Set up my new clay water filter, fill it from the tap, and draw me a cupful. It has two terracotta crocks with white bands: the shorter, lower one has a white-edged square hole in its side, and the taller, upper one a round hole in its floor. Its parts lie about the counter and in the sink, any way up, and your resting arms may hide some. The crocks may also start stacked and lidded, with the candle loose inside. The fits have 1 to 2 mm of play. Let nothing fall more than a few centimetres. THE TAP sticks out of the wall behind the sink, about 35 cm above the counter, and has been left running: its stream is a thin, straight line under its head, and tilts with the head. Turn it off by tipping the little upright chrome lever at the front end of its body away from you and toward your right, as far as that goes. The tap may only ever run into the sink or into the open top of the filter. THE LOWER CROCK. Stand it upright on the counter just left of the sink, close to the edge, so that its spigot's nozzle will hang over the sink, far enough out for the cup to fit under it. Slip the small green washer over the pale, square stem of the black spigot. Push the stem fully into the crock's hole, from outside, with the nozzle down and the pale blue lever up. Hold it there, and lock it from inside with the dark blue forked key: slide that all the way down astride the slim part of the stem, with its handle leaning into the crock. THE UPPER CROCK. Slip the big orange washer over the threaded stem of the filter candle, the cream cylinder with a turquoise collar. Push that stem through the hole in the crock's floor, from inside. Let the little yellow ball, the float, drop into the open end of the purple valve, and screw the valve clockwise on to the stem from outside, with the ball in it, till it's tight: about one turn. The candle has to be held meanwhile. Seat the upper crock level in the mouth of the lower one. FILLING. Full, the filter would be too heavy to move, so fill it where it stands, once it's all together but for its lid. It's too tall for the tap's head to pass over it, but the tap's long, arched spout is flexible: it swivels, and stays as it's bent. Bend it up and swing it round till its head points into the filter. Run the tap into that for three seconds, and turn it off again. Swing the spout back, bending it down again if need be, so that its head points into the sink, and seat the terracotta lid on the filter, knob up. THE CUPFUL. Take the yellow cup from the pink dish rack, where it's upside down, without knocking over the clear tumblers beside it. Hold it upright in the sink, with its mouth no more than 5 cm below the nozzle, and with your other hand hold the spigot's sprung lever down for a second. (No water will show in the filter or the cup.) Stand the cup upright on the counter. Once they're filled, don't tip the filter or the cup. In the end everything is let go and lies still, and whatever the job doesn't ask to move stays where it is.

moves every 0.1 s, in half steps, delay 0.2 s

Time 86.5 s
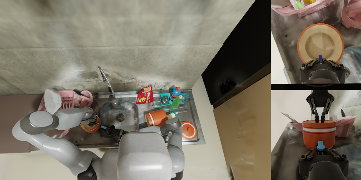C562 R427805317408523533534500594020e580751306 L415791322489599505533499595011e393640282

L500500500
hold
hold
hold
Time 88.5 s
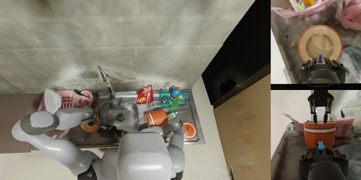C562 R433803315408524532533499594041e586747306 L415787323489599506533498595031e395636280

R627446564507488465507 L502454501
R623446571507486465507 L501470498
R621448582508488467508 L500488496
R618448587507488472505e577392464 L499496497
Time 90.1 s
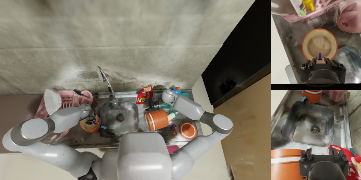C562 R527778358451587506480482596064e626687292 L415776322489599506533498595031e397629271

R636492537504490470506
R635498527504488470500
R629516498503488472500
R625530474502488473500
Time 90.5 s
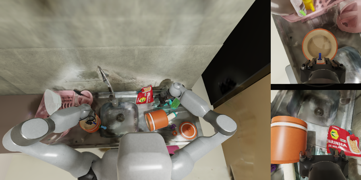C562 R554777365469595504467485593070e627683289 L415776322489599506533498595031e397629271

R611548443499488474500
R600556427499490474500
R583558419497490477500
R575556421497492482500
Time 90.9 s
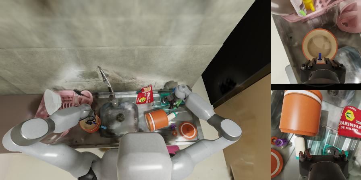C562 R578783359489599504456491590072e631683282 L415776322489599506533498595031e397629271

R553540443498494487500
R533528459498498492500
R513512482
R502504492
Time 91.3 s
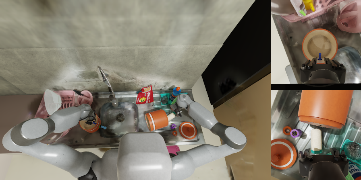C562 R591793347502600503451498587072e635687273 L415776322489599506533498595031e397629271

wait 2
R501506498
R501510498
R502526497
R504538498
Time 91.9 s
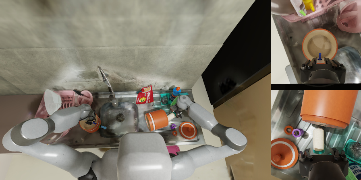C562 R592794346503600503451499587072e636687272 L415776322489599506533498595031e397629271

R504548493
R504552493
R504546493
R506540494
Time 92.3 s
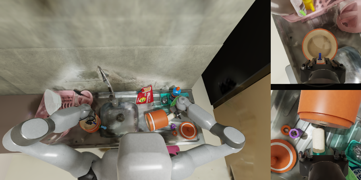C562 R592801346502600504451498587072e635688274 L415776322489599506533498595031e397629271

R504526498
R502518497
R501508498500498500466
R501504498500498500466
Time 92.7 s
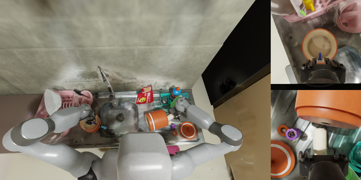C562 R593807345503600503451499587072e634689276 L415776322489599506533498595031e397629271

R501502498499500502475
R501502498499500502491
R501502498500500500491
R501502498500500500491
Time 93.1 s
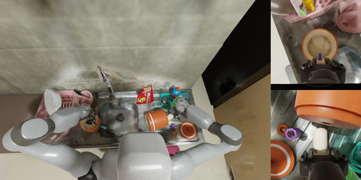C562 R593808345502600503450498587048e634689276 L415776322489599506533498595031e397629271

hold
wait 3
R501494498 L503496495495494497500
R501484498 L506494490492488493500
R502454504501498503490 L512486484486472485500
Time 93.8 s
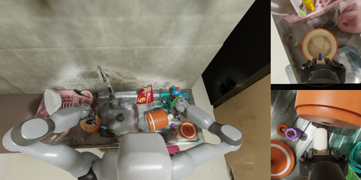C562 R593808345502600503450498587048e635689276 L415776322489599505532499595031e397630270

R502426513503498507490 L517480471478458478500
R505390531510494515490 L522472471474452473506
R507370539513492522490 L528468468470452468506
R494360541518492525490 L533468468468452467507
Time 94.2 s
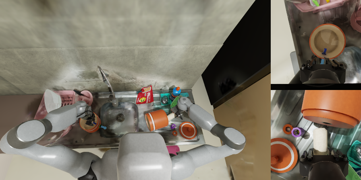C562 R594798345499600502448498585048e636689271 L419772316503599490510510599032e393631268

R480362534518492525490 L536468468467452466500
R438382521518488525490 L538470467461454468505
R409402516519486523490 L540472468458456468500
R383440505518484520490 L546480467456456472505
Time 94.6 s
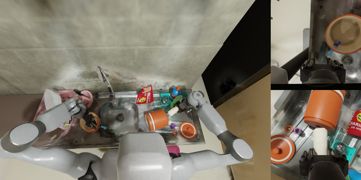C562 R590774350482598510444481581048e639691260 L428765307533590471481536591039e386636265

R372466503518484520490 L548484466455456473500
R363490495515484518490 L549488464453456474506
R362502492514484515490 L550494467453454474500
R363510488515482514490 L549500469453454477506
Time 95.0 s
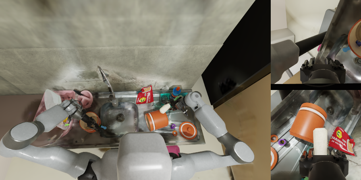C562 R567763352466592520441462571048e639691259 L439759301562568462467567566045e381643267

R365516485515480514490 L548504466452454479500
R364522482514480515490 L546508469455452478505
R366526478514482515490 L544514473457450479500
R367532474513482513490 L538516479456448481505
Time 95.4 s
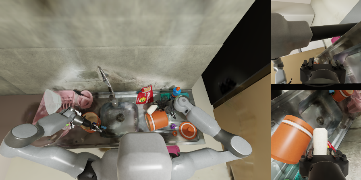C562 R540764352453584526439447559048e637688266 L450758296584544469464589528051e375652267

R366534471515480514490 L536516482457448482500
R364536470514478515490 L533520487457450482505
R366538467514480515490 L533522492457450482500e486534501
R366538467515480514490 L529528494455450482500e487538506
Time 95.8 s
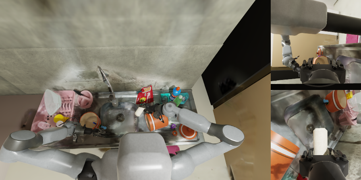C562 R513769349440574530440433545048e632687280 L458760295597525495475596487057e369660262

R364538463514480515490 L529530494453452481500
R370536464514480515490 L534532494451454480505
R380534468512482514490 L535534495448458481505
R412524476508488510490 L541532494446462477507
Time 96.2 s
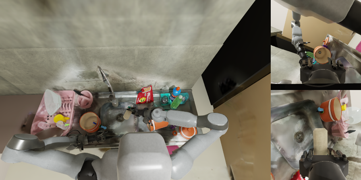C562 R487775346428562531444422529048e622690298 L463765297596515525499588452060e366669261

R441518481506490506490 L545528494445464474500
R472506493505494503490 L543522498445466472505
R488500500 L542516500446470470500
R496498502 L534512506451470466505
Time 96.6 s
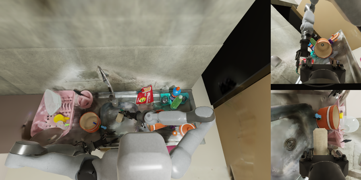C562 R472780342422556529448417520048e612695309 L470773298587515547529561426067e362682254

R497498501 L525506513453470462500
R499496502 L512504526457468458500
R499496502 L505500535462464454500
R497496501 L491498546468460453500
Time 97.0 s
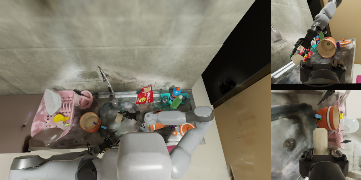C562 R471780342422556529448417519048e611695309 L475777300579514560557520420072e360697237

R497496501 L486498547472460453500
L478500549478460452500e551584402
L471500548480460448500e563586402
L463502546484460453500
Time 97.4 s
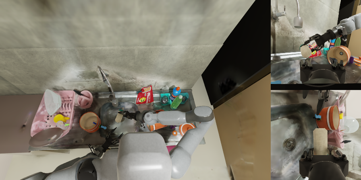C562 R471780342422556529448417519048e611695310 L473777309562507578577479440072e366714214

L466500538488462458500
L477502523491474469500e559548440
L487502513496486479500e556534441
L489500507498492492500
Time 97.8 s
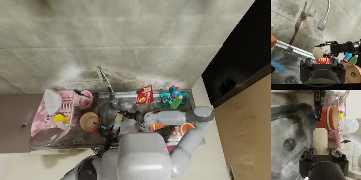C562 R471780342422556529448417519048e611695310 L466778318540500592578448466072e377728200

L495502501
hold
hold
hold
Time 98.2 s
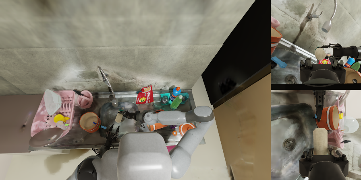C562 R471780342422555529448417519048e611695310 L464778319535499594576442471072e383732193

L501496505
L504496512
L509494528503498499500e542534476
L512494538e553548473
L508494545
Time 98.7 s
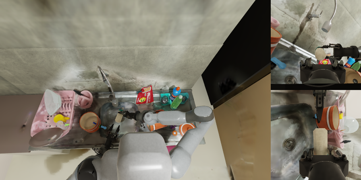C562 R471780342422555529448417519048e611695310 L465778321536500593576442471072e384733193

L512492547503498502500
L513496540
L513498533
L509500524e520526505
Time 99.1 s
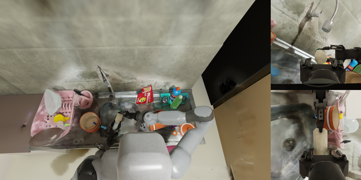C562 R471780342422555529448417519048e611695310 L467777329534499594577443471072e392742192

L507498516e516518500
L502498508502500501466
L500498504502500501466
L499500502500500500476
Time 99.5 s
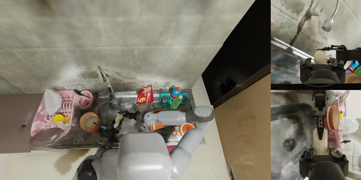C562 R471780342422555529448417519048e611695310 L469777333534498594577443471068e395747193

L499498502500500500491
L499498502500500500491
L500498500500500500491
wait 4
R500502500498500499527
R500502500498500499527
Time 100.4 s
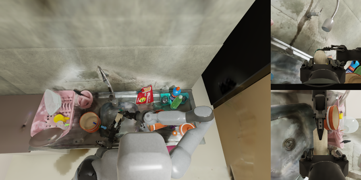C562 R471779342422555529448417519048e611695310 L469777333534499594577443471048e395747193

R502500501500500500521
R502500501500502500505
hold
hold
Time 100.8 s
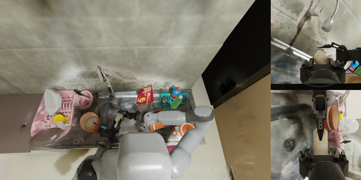C562 R471779342422556529448417519073e611695310 L469777333534498594577443471048e395747193

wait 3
R508496498
R516490496
R537474489
R551462484
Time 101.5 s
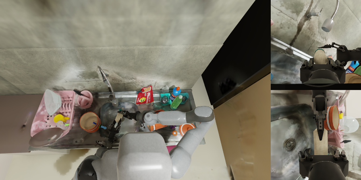C562 R472779341422556529448417520073e613695308 L469777333534498594577443471048e395747193

R579458477490508501500
R597462470481514500500
R618468463472524500500
R627470459465530500500
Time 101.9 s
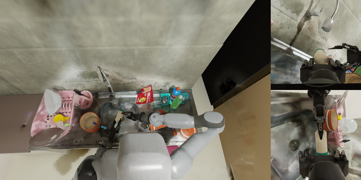C562 R483773335423558527448419525073e623692295 L469777333534498594577443471048e395747193

R631472457461532503495
R631474459463534504495
R631478459464536502495
R629480460466536503500
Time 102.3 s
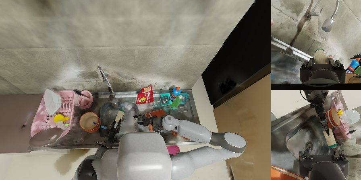C562 R508770324428566523453430555071e637693263 L469777333534498594577443471048e395747193

R628490465469538505500
R632502467470540503500
R633520468471540501500
R634530470472540500500
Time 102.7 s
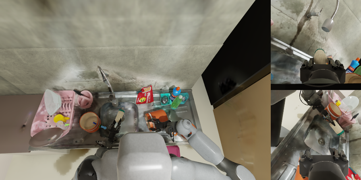C562 R530768314433571520466446577068e639704229 L469777333534498594577443471048e395747193

R633544472470540499494
R632550474470540499494
R628562476470540499494
R625568481470538499500
